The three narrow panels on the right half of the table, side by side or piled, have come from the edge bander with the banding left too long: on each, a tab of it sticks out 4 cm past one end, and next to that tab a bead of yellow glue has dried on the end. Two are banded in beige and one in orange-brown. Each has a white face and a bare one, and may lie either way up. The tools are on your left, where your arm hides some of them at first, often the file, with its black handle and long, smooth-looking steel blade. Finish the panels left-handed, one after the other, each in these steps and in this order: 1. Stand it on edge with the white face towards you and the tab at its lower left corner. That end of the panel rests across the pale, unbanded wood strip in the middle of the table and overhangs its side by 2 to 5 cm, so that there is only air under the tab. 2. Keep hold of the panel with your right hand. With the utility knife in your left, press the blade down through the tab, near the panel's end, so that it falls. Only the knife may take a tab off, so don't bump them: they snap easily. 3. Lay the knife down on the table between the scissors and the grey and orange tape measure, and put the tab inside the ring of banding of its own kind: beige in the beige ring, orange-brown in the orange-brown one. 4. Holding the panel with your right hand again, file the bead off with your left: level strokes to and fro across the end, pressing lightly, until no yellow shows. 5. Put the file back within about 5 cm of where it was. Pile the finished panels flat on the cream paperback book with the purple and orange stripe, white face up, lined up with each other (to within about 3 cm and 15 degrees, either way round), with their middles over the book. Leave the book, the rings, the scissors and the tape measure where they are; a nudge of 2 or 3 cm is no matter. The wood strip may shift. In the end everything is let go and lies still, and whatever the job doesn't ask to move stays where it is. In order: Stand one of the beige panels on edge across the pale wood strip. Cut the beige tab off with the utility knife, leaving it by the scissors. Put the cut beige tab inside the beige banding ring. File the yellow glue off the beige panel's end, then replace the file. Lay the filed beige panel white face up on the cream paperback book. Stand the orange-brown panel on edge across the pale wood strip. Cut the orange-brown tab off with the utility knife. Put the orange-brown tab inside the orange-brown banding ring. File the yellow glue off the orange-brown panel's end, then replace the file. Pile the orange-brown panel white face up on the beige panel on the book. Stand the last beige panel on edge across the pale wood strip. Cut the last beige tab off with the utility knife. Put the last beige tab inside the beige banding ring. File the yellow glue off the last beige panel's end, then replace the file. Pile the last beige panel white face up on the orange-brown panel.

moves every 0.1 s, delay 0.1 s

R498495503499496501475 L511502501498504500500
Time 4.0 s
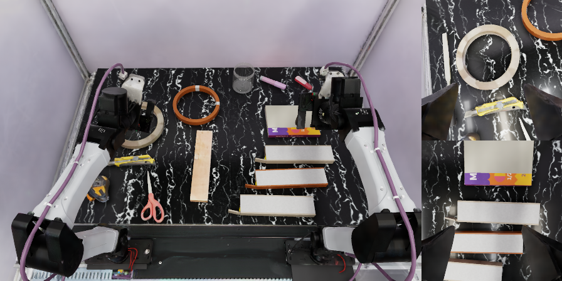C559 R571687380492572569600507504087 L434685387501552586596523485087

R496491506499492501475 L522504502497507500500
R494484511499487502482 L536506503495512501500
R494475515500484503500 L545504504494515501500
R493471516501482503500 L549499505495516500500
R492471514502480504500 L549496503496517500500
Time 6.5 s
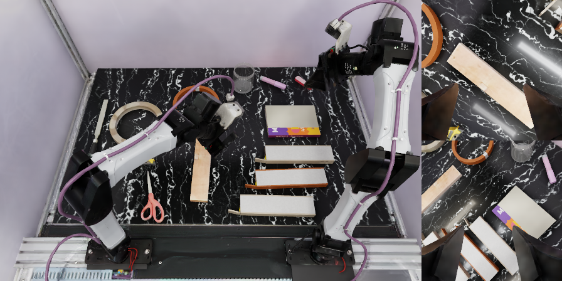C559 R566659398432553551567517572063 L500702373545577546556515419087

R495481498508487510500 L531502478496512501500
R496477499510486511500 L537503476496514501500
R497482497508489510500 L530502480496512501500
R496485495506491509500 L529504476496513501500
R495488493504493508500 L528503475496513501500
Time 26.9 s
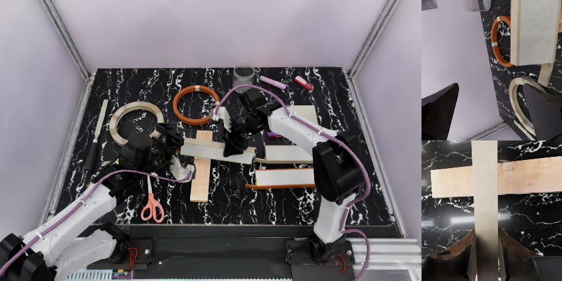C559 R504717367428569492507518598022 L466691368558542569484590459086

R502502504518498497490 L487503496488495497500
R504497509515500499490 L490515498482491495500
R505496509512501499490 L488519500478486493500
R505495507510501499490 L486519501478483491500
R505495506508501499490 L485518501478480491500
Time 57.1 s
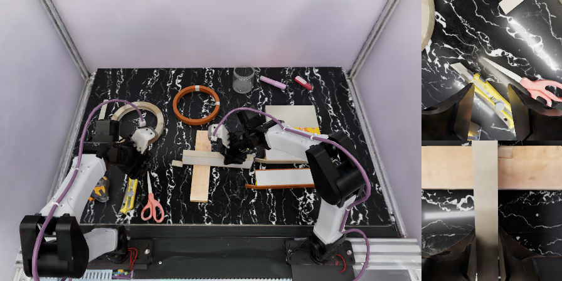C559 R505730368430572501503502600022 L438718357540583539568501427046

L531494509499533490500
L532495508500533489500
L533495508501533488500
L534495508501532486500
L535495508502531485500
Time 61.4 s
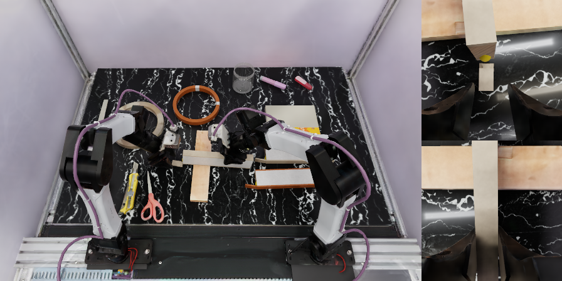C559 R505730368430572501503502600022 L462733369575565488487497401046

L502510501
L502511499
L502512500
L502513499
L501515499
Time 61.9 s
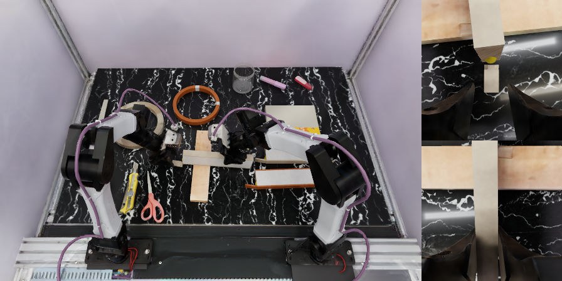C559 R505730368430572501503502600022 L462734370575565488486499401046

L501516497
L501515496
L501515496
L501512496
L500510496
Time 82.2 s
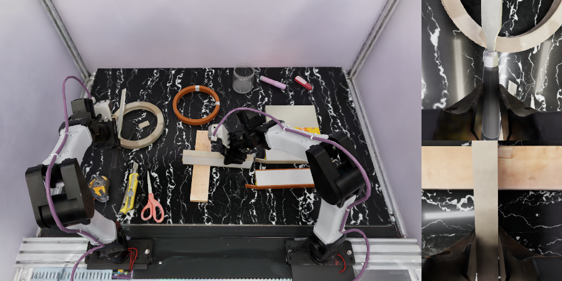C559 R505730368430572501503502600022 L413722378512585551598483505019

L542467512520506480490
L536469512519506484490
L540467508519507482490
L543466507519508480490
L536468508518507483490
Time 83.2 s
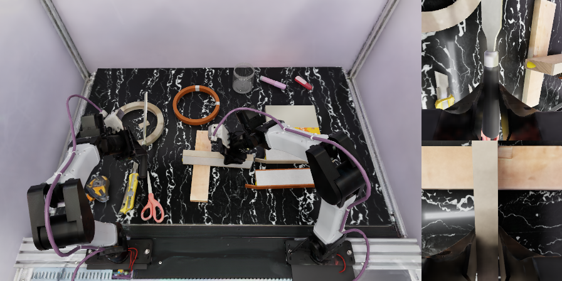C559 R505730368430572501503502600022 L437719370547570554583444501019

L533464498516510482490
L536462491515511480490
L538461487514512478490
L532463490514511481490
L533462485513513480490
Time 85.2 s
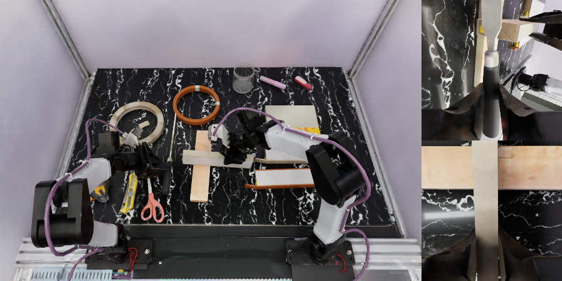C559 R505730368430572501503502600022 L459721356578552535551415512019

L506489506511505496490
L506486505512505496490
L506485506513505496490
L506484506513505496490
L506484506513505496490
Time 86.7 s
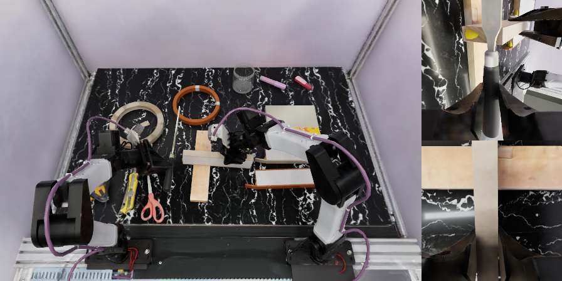C559 R505730368430572501503502600022 L460718357581545537548412500019

L499502500
L499502500
L499502500
L500502500
L503512494498498500490
L507521489497497499490
L512530484496497498490
L516531486497496498490
L518521491499497499490
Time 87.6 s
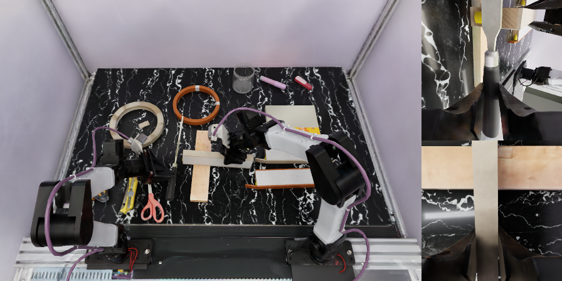C559 R505730368430572501503502600022 L463725351583545534547412504019

L518512494501498499490
L512501493502499500490
L507497486502501499490
L503495483501502499490
L501495482
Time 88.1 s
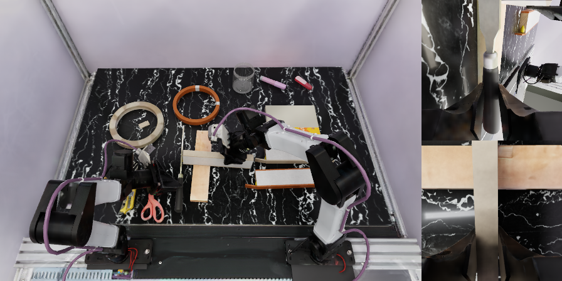C559 R505730368430572501503502600022 L468730344583545533547412503019

L498497502
L494500518497499499490
L497502526
L501499528
L504494512502502499490
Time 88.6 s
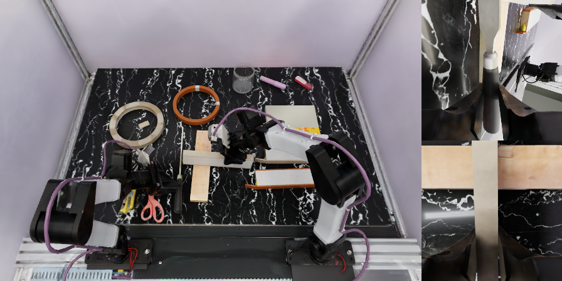C559 R505730368430572501503502600022 L467731345583546531547412506019

L506492497503504499490
L504491486503505499490
L504492477502506499490
L500496486500504499490
L498499500498503499490
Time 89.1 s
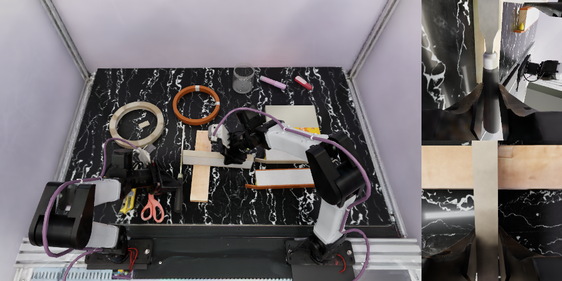C559 R505730368430572501503502600022 L468729344584545531547412501019

L496501517497501499490
L495499530498500498490
L500496522500501498490
L506494508501503498490
L507493488502505498490
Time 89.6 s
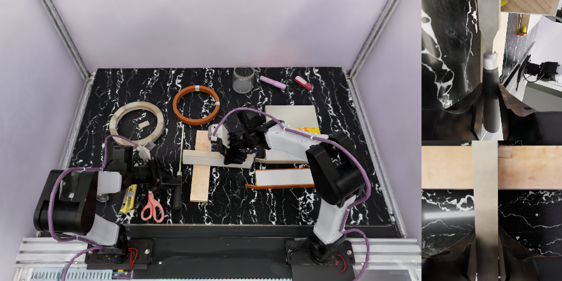C559 R505730368430572501503501600022 L467731347584547529547412505019

L506493479501506498490
L502493479501505498490
L501495482499505498490
L498498502498503498490
L495499519498501498490
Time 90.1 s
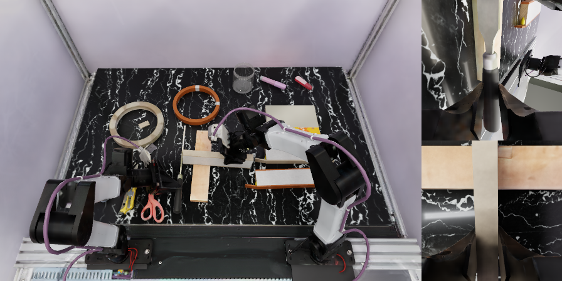C559 R505730368430572501503501600022 L468729343585546527548412500019

L500499521498501498490
L504496520499502498490
L506494502501503498490
L506493489501505498490
L504493480501505498490
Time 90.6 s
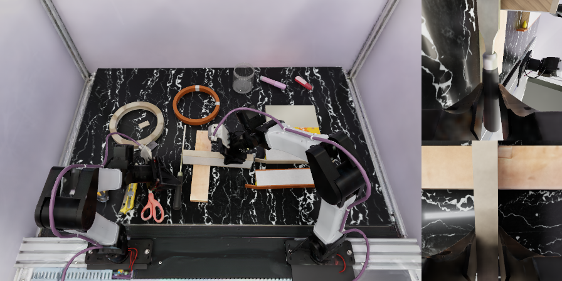C559 R505730368430572501504501600022 L467731347585546525547412502019

L502492472500506498490
L490487478499503498490
L479482488498500498490
L479479507497500497490
L483479522497501498490
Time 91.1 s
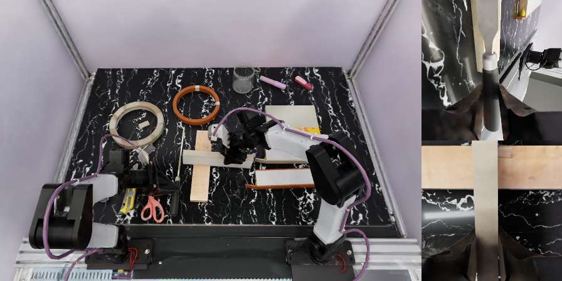C559 R505730368430572501504502600022 L464728341585546525548412499019

L492479528498504498490
L496484521497504497490
L498488515496502497490
L499489512496502497490
L500489513497502497490
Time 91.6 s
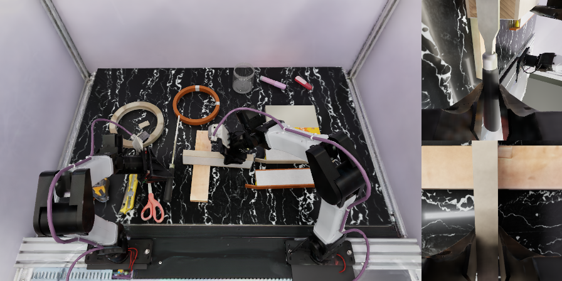C559 R505730368430572501504502600022 L461723351585546523548412498019

L500489514497502497490
L500490512497501497490
L500491510497501497490
L501491509497501497490
L501490510498501497490
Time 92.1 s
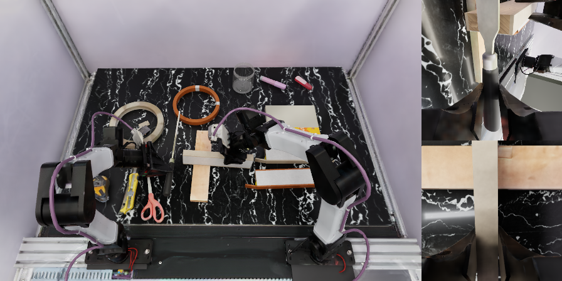C559 R505730368430572501504502600022 L461721355586547522548412498019

L501491510498501497490
L501492507498501497490
L501493504497501497490
L501493502497501497490
L501493502498501497490
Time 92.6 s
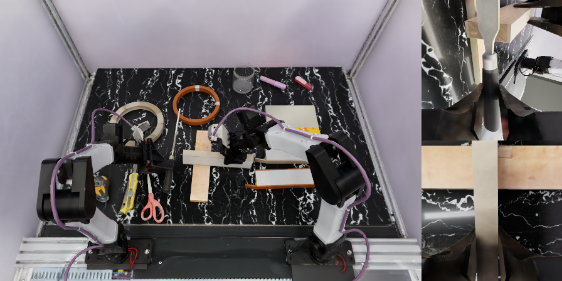C559 R505730368430572501504502600022 L460721357586547522548412498019

L501493502498501497490
L501493502498501497490
L501494502498501497490
L501496500
L500498499
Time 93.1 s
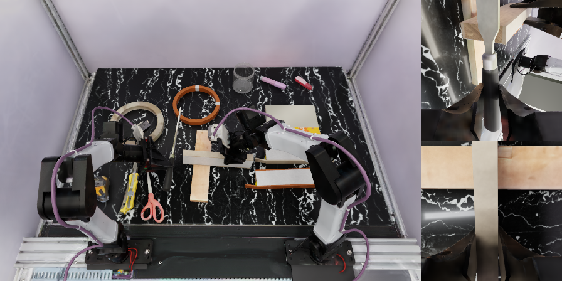C559 R505730368430572501504502600022 L461719358587545521546411499019

hold
hold
hold
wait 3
L490494501
L480488501
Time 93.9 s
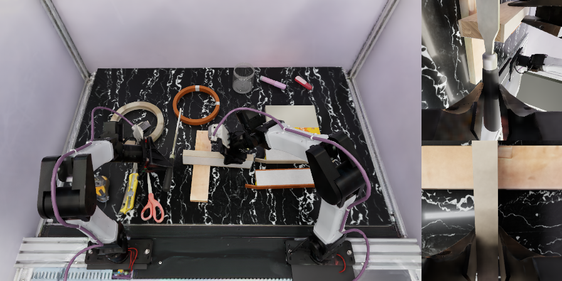C559 R505730368430572501504502600022 L461719357587545520545411500019

L469482503501500504490
L464480501501501507490
L473486495499502507490
L476495496498503513490
L476506498497502520490
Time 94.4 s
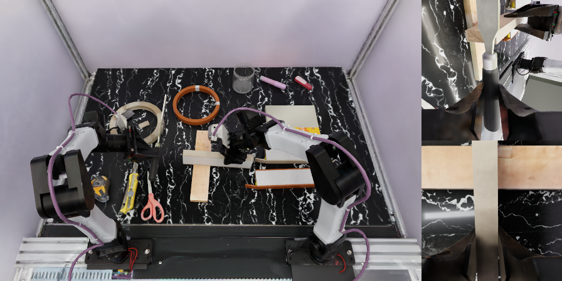C559 R505730368430572501504502600022 L449710363585546526549413494019

L470513505498502527490
L464517510500500531490
R500500500500501500539 L458520511499499533490
R500500500500501500539 L454523511499498534490
R502494500500501500535 L450523512498498534490
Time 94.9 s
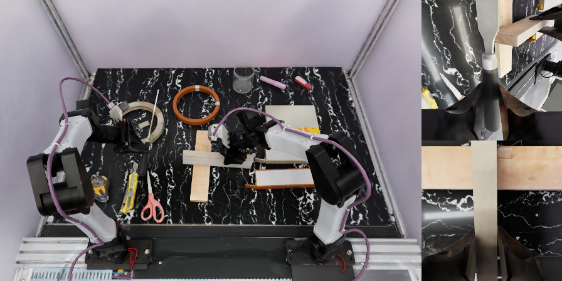C559 R504730368430571501503501600041 L440711368571565527569428490019

R507489498 L447523513499497535490
R513475497 L448521512498497533490
R519464497 L449520511498497532490
R521462498498501497500 L455516509498498528490
R523462496498500497500 L451515509498497529490
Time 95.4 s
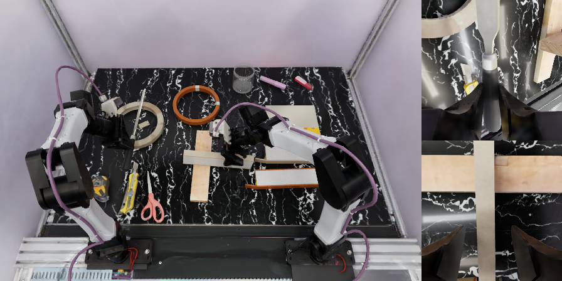C559 R505721369428569503504499600060 L425716374547583529588453491019

R524467492497499495500 L447513511499497531490
R521481489495499495500 L454510509499497527490
R517491490495499495500 L450509510500496528490
R514500490495500495500 L446507512500496530490
R512504492495500495500 L452506512501496527490
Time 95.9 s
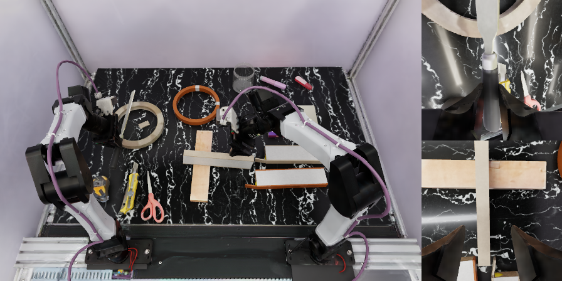C559 R509709369427568504503498600060 L413719377526592528596475492019

R510504495497500495500 L447505514501495529490
R509503497498500496500 L443505514501495531490
R508502498498501496500 L450503512501495527490
R508503498498501496500 L445504513501494529490
R508502498498501497500 L442505512501494531490
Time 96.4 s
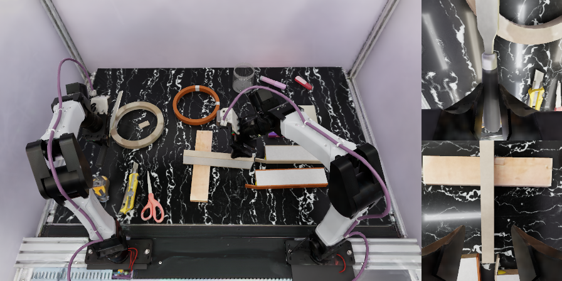C559 R510709368428569502502500600060 L401722381505596528600497494019

R507503499499501497500 L449503511501494528490
R506503500499501497500 L453511510501495526490
R504502500 L460515508501495522490
R502502501 L464520506501495520490
R502502502 L471518501500495517490
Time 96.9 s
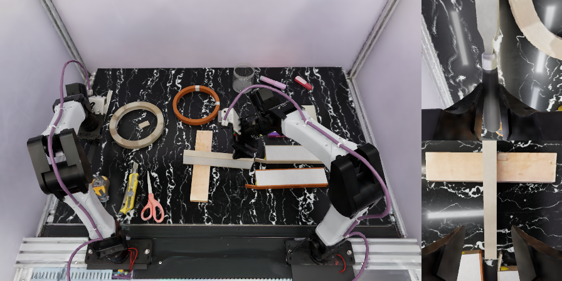C559 R511709367429571500503502600060 L390726384487595528599515496019

R501502502 L477517497499495514490
R501502501 L480514498500496513490
L482513499501496512490
L483514497500496511490
L484513496499496511490
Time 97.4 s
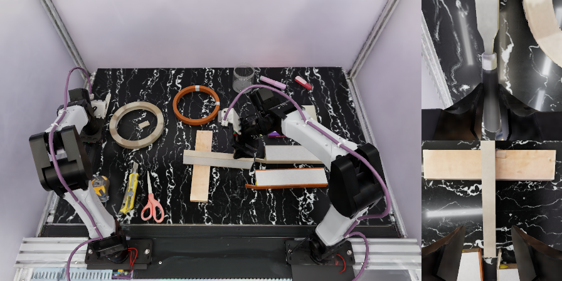C559 R512710367430572501503501600060 L387732385482594529598520497019

L484512497499496511490
L484509497499496510490
L485509496499496510490
L485509495499496510490
L485508495499496510490
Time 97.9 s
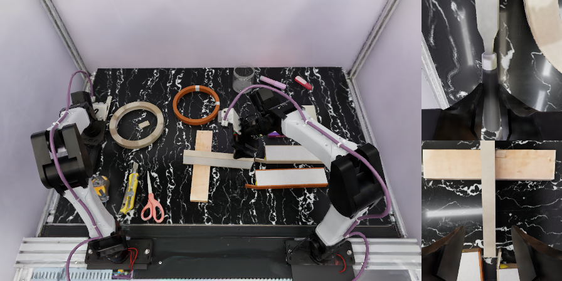C559 R512710368430572501503501600060 L387736385482594529598520497019

L485506494499496510490
L485504495499496510490
L485503494499496510490
L485502494499496510490
L485502494499496510490
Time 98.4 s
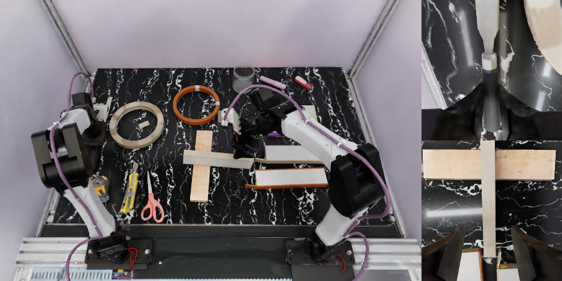C559 R512710368430572501503501600060 L387737385481594529598520497019

L486501494499496509490
L488498496499497508490
L490496499500497507490
L493496499500498505490
L496497499500499503490
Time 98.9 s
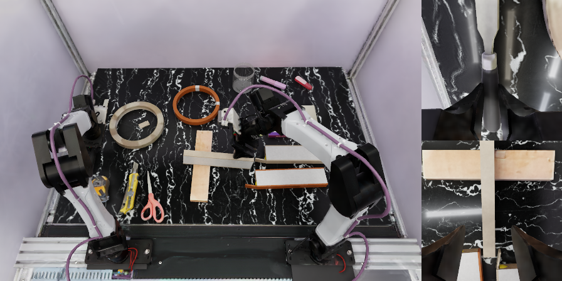C559 R512710368430571502503501600060 L384738384474593527596527499019

L499498499
hold
L502498500
L502499500
L502499500
L502499500
L502498500
L502498501
L501498501
L501498501
R501497501498503500527 L501498501500500499522
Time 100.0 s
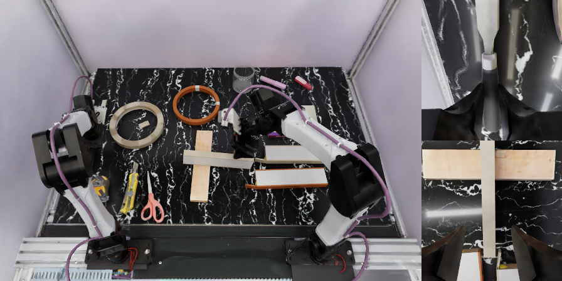C559 R512710368430572501503501600060 L383738384472592527596529500019

R503494501495506499527 L501498501500500499522
R507488502491513497520 L501496500500500499520
R510482504488518496500 L502494500
R512480506486522495500 L502480499
R513482506486523494500 L503467498
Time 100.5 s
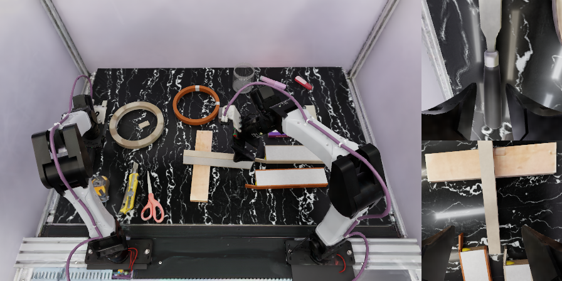C559 R513708368431572503512508599086 L383737384472592527596529500040

R513490503487520494500 L503466498
R513493502487519494500 L504460497
R512494502487519495500 L506461493
R511493504489518495500 L507465491496501498500
R512492505488521495500 L517473494496506496500
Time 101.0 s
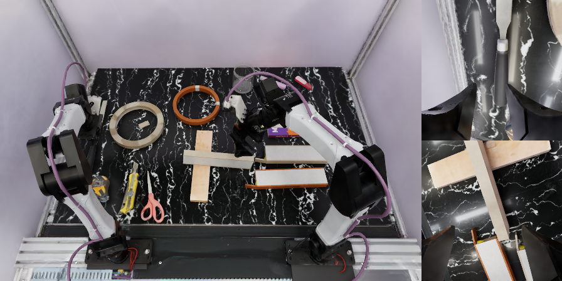C559 R516704368435576507533520592086 L383723384471591530595530501040

R513493505487523494500 L526483495495512493500
R514492505485526494500 L536496497494519490500
R514492506485527494500 L542503499494524488500
R514493505485528494500 L544506500495526487500
R514495505484529494500 L546506501496527487500
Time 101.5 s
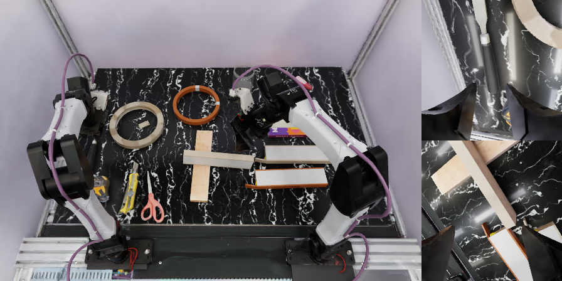C559 R519700369441580512555530578086 L392717384482593531596524485040

R514495505484529495500 L547506499497528487500
R514494505485529495500 L549506497497528486500
R514494506486530495500 L550507494497528486522
R514493505486530495500 L550509491496528486522
R514492506487530495500 L551509489496529485516
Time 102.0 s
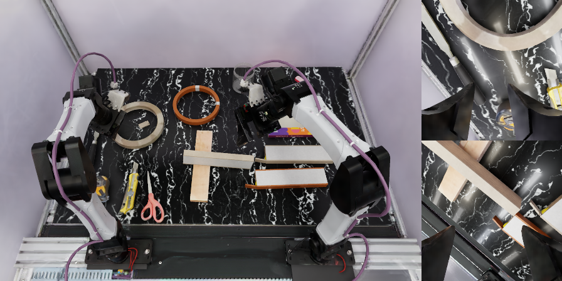C559 R523698370448584516577538552086 L407717387503594534589513457053

R514492506487530495500 L551509488497529485500
R514492507487530495500 L551507486498528484500
R514492506487530496500 L551505485498528484500
R514492507488531496500 L552503484499528484500
R515491506488531496500 L552502483499528483500
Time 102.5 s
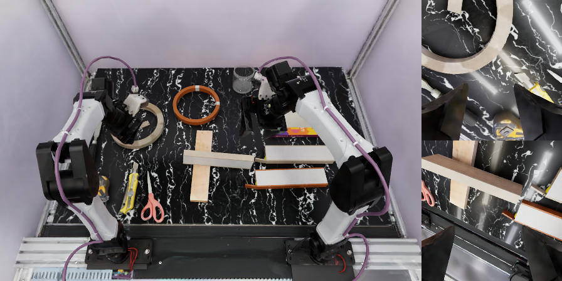C559 R526694372456587520589540519086 L423717385526592531572503431062

R515490507489531496500 L552502480499528483500
R515490507490531496500 L552501479499528482500
R516491507490531496500 L552499478500528482500
R516491506490531496500 L552498476500527481500
R517491507490532496500 L552496474500527480500
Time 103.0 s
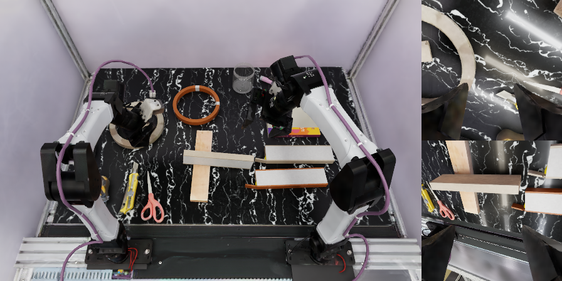C559 R529690373464590524590540485086 L439716382548585523547497412062

R517491507491532496500 L551494473500526480500
R518492507491532496500 L550492472501526479500
R519492507491532496500 L550491470501526479500
R516495506493524496500 L537494474499519483500
R516496506494523496500 L534493475498517484500
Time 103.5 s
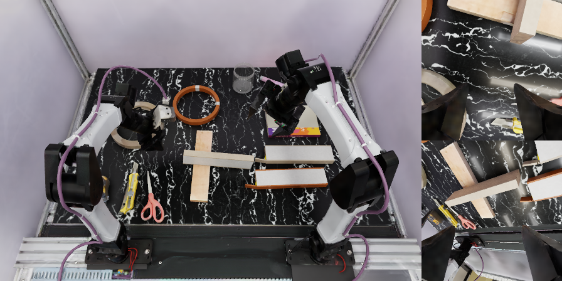C559 R533685375472592526580537453086 L455713377566574512519498402062

R515497505495521496500 L531494476498515484500
R515496505495521496500 L531495476498515484500
R513497505496516496500 L525497478496511487500
R513497505497515495500 L522501483496509489500
R513498505497514495500 L519504486495506491500
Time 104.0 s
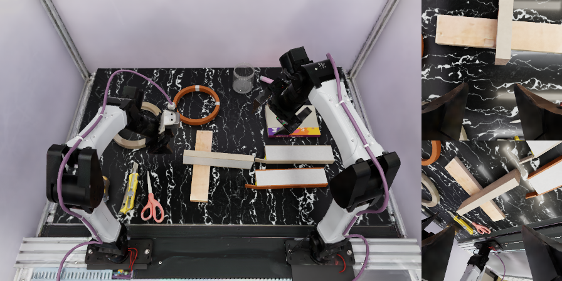C559 R535683376478594527569535436086 L463711373575566504504501400062

R513498505497514495500 L518507487495505492500
R513498505497513496500 L518508488495504493500
R513499504497512496500 L517507490496504493500
R513500504497512496500 L516507492496503493500
R513499504497513495500 L514506492495502494500
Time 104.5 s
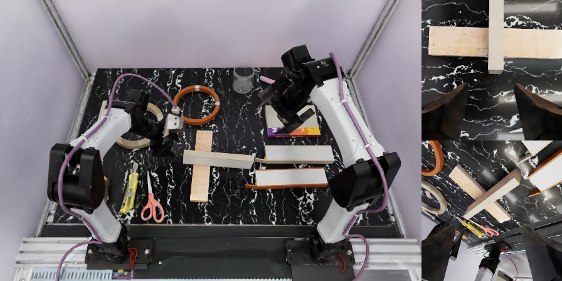C559 R537682377481594527561533428086 L467713371577564500499501400062

R514497505497515495500 L512506493495501494500
R513498505498512495500 L510505493494501494500
R512500504498509496500 L509504492494501495500
R510502502498506496500 L508503492493501495500
R509502502498505496500 L507503491493501495500
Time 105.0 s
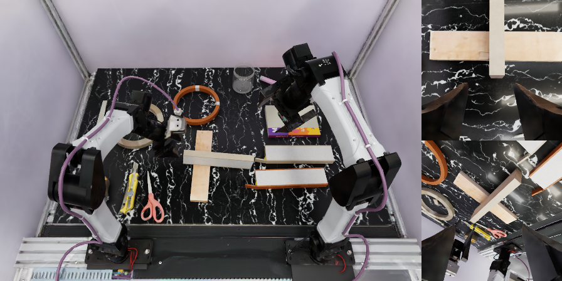C559 R538681377484595528553532422087 L469713371578563501498503400062

R509502502498504495500 L507503491493500495500
R509502502499503495500 L507503491493500495500
R508502502499503496500 L506504492493500495500
R506501501499502497500 L505503494495501497500
R503500500 L503503497496501498500
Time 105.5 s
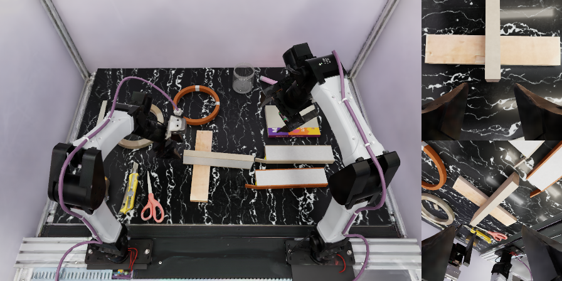C559 R540681378488595527552529420087 L470713369580560499498500400062

L501504498
L500504499
hold
hold
hold
